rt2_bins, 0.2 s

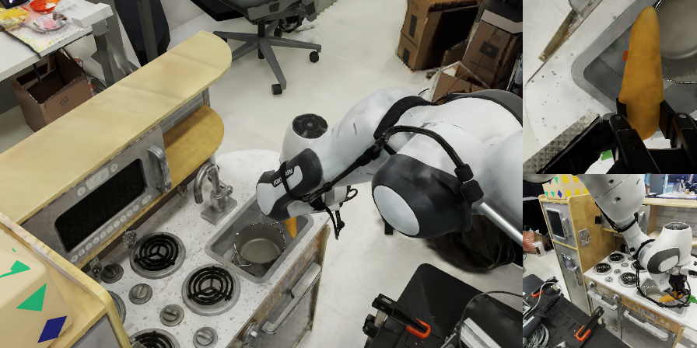R 692 -277 134, 22 -16 -96, 64 76 2, 33. Camera 230 404 1045, 45 -56 -70, -78 -63 0

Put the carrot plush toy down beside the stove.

0 125 89 125 123 131 149 254
